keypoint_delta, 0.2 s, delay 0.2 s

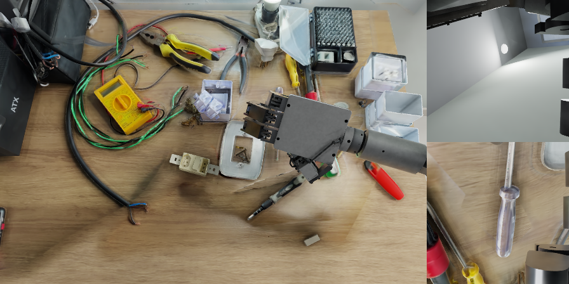R 123 579 229, -3 93 36, 69 28 -66, 38, tips -59 -67 136, -68 -113 134, -44 -131 133, -5 -90 64. L -179 467 -132, 29 -86 41, 95 30 -4, 43, tips -58 84 127, -63 132 123, -41 158 128, -11 105 32. Camera 619, -2 94 33, 100 2 0

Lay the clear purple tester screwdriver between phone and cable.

R483513518548481532547470551t500498499i501503498m502504498r500500500 L557510540514491455511497494t500500500m500500500r500500500
